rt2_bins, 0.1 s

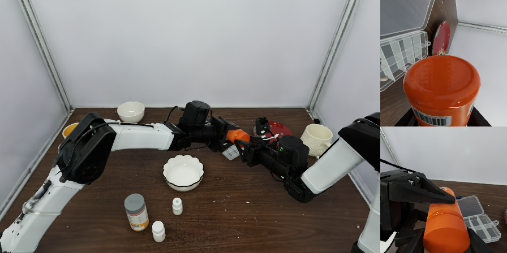R 382 -179 119, 84 52 -13, 50 -85 -16, 50. L 417 -151 114, 38 -85 -36, 30 -25 92, 52. Camera -193 -8 648, 78 1 -63, 1 -100 0

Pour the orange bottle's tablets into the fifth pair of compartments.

0 128 128 128 153 144 125 231 128 128 128 128 128 128 220
